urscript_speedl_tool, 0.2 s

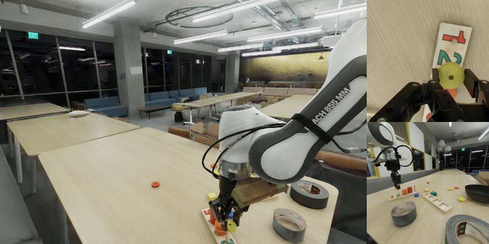R 130 420 429, 0 100 -1, -91 0 -41, 36. Camera 500, 0 25 97, 100 2 0

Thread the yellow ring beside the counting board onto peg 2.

speedl(in_tool([0.003, -0.001, 0.023, 0.00, 0.00, 0.00]), a=5)
rq_move(254)
